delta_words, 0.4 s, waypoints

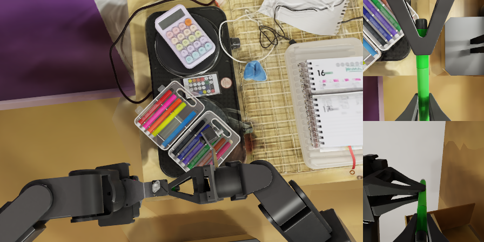R -17 708 21, -96 26 -12, 26 97 3, 10. L -82 718 14, 38 92 4, 11 0 -99, 11. Camera 899, 0 98 21, 100 0 0

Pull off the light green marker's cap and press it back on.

R right 30 up 9 away 2 tipaway 0 close 10 L right 1 down 1 tipaway 0 close 5
